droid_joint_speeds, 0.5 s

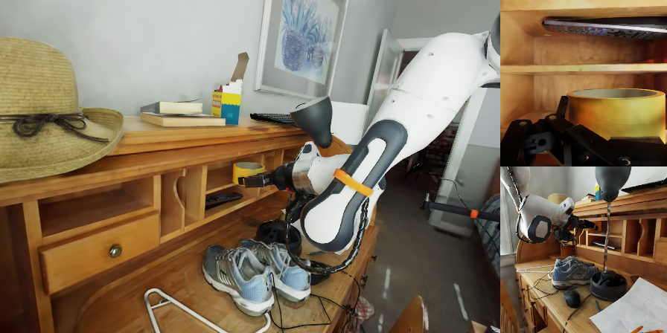R joints -20 31 12 -131 0 235 -7, 701 -106 449, 94 -12 -32, 13 99 0, 88. Camera 354 465 669, 50 -82 -27, -83 -54 11

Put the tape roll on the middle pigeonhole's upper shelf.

[0.06, 0.22, -0.03, 0.36, 0.03, -0.09, -0.04, 0.46]
